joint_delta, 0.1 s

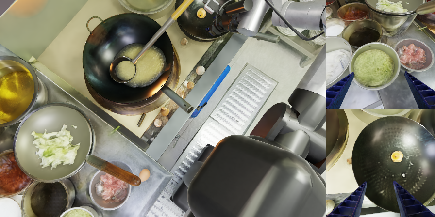R joints -17 -104 45 -95 -80 21 -74, 379 -578 113, 55 -16 -82, 0 -98 19, 57. L joints 52 44 44 -124 109 48 145, 246 418 174, 75 -31 -59, -38 -93 0, 103. Camera 212 4 981, 12 -17 -98, -80 -59 0

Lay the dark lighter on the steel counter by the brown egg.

R487417483386399558401501
